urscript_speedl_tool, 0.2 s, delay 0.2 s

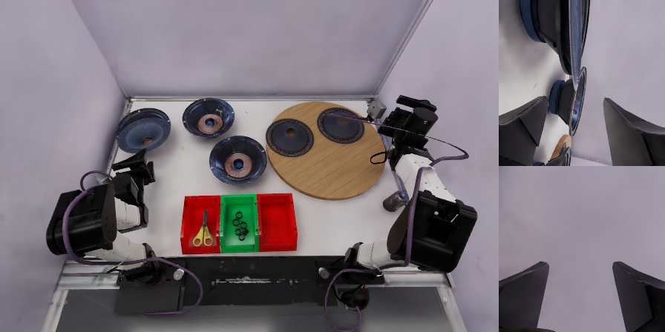R 520 584 541, 37 23 90, 12 -97 20, 70. L -360 739 469, -27 20 94, -5 -98 20, 59. Camera 856, 0 86 51, 100 0 0

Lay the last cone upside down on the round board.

speedl(in_tool([0.000, 0.000, 0.000, 0.00, 0.00, 0.00]), a=5) # right
rq_move(49) # right
speedl(in_tool([0.002, -0.003, -0.001, -0.01, -0.01, 0.00]), a=5) # left
rq_move(83) # left
